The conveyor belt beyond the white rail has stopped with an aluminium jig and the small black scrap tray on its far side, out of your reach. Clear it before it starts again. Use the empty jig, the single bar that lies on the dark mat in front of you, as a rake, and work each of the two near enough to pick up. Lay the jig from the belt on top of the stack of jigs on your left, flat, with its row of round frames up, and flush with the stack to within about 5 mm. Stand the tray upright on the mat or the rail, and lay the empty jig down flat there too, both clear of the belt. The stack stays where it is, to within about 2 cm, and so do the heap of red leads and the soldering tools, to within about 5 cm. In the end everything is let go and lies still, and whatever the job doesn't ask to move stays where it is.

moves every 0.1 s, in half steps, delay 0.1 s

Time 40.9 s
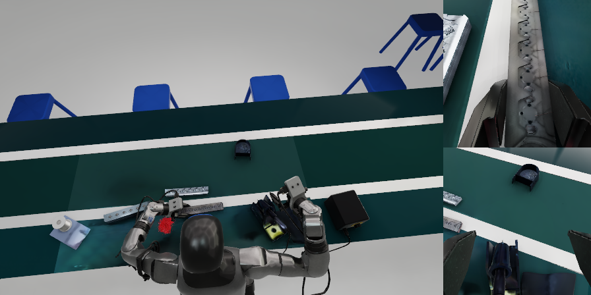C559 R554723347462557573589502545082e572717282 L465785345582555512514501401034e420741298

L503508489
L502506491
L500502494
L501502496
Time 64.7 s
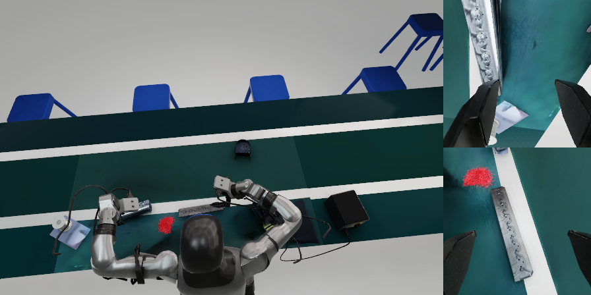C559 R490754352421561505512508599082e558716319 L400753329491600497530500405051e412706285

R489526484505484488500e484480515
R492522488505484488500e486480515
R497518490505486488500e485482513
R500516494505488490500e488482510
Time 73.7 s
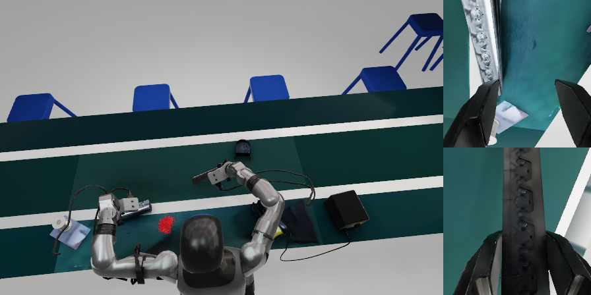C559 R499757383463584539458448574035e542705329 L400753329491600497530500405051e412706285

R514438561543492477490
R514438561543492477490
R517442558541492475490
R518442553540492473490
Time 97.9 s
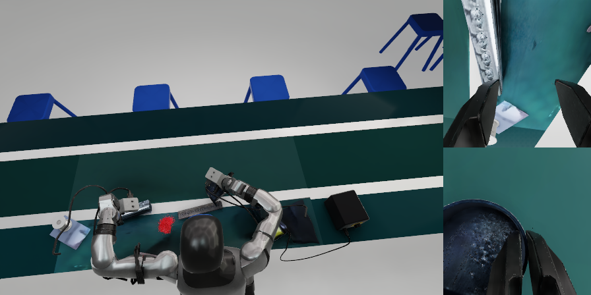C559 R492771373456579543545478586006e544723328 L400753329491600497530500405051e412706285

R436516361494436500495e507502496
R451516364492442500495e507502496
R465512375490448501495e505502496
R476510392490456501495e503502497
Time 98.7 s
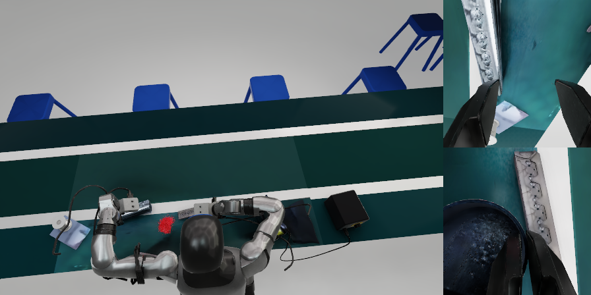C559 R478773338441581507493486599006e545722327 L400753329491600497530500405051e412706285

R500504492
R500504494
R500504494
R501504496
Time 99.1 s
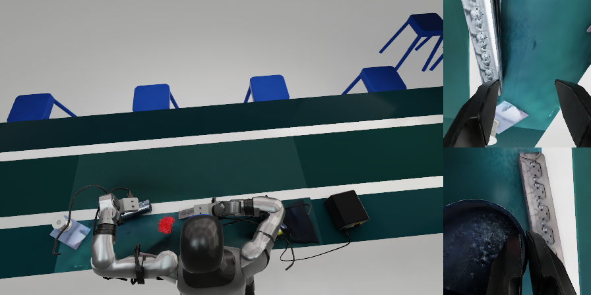C559 R478773337441581507492486599006e546722327 L400753329491600497530500405051e412706285

hold
hold
hold
hold
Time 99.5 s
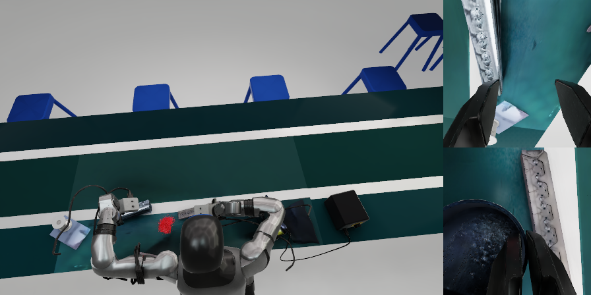C559 R478774336441581506492486599006e546723327 L400753329491600497530500405051e412706285

hold
R500516500
R500528500
R501534502
R502530501
R502526501
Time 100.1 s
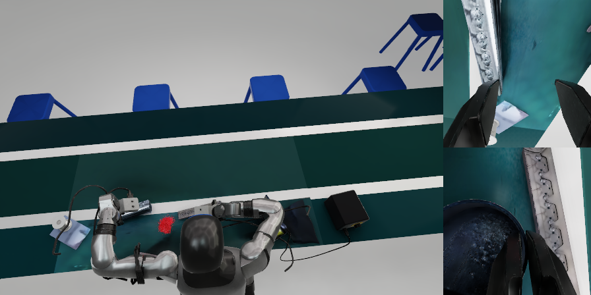C559 R478778336441580507492486599006e545725326 L400753329491600497530500405051e412706285

R502522499
R502520499
R502520499
R501522498
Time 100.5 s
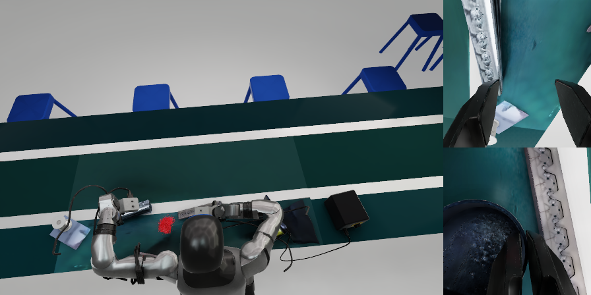C559 R478781337441580507492485599006e545727326 L400753329491600497530500405051e412706285

R501516498
R501510498
R504508499
R504508499
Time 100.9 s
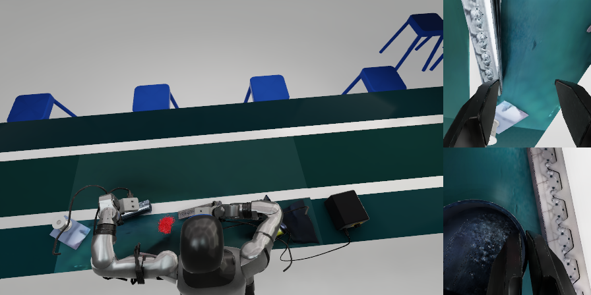C559 R478782337441580507491486599006e545728326 L400753329491600497530500405051e412706285

R504508499
R504508499
R504506499
R504506499
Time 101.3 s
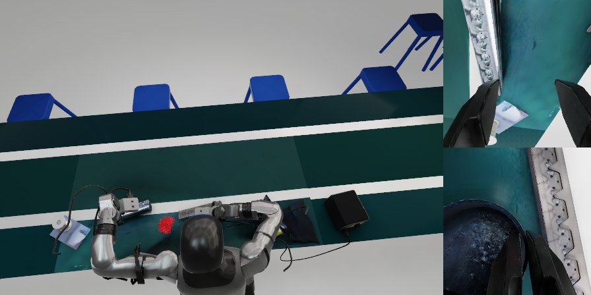C559 R478783337440580506491486599006e545728326 L400753329491600497530500405051e412706285

R504506499
R504506499
R504506499499500498525
R504506499499500498525
R501502498498500499518
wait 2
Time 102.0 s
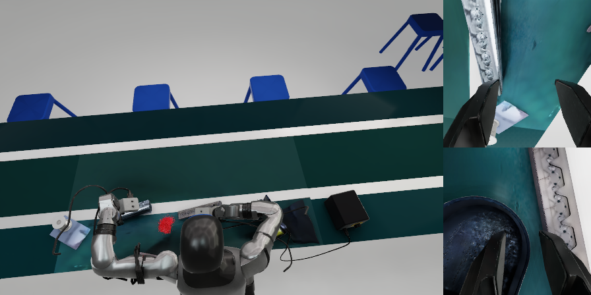C559 R478784337441581507492486599029e545728326 L400753329491600497530500405051e412706285

hold
hold
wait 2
R513464500
R527430498
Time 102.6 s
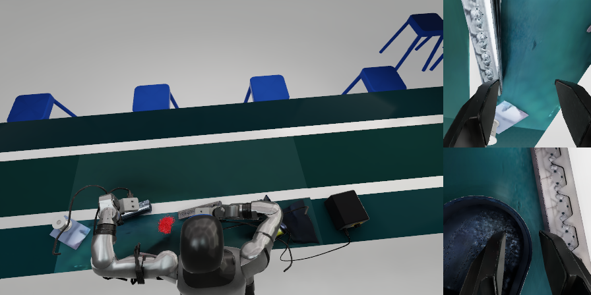C559 R479783337442581506492486599029e545727326 L400753329491600497530500405051e412706285

R535406492
R533404484
R535404483
R535404485
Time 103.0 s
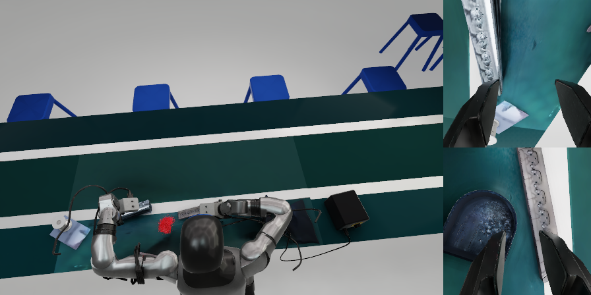C559 R485768337442581508493485599029e552718324 L400753329491600497530500405051e412706285

R519440488
R505474490
R498496494
hold
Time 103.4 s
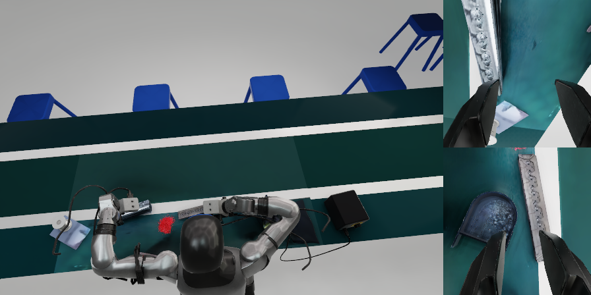C559 R488758335441581506492486599029e556710321 L400753329491600497530500405051e412706285

hold
hold
hold
hold
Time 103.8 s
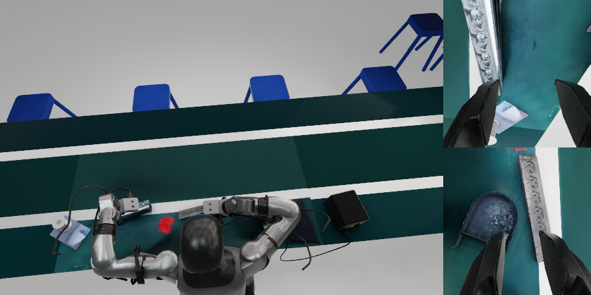C559 R488758335441581506491486599029e556710321 L400753329491600497530500405051e412706285

hold
hold
hold
hold
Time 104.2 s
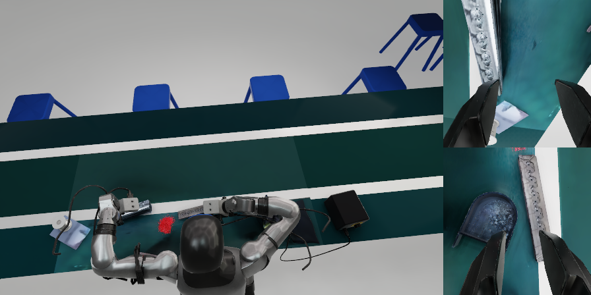C559 R488758335441581506492486599029e556710321 L400753329491600497530500405051e412706285

hold
hold
hold
hold
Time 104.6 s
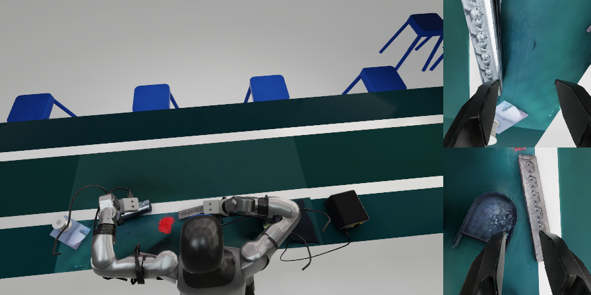C559 R489758335441581506492486599029e556710321 L400753329491600497530500405051e412706285

done
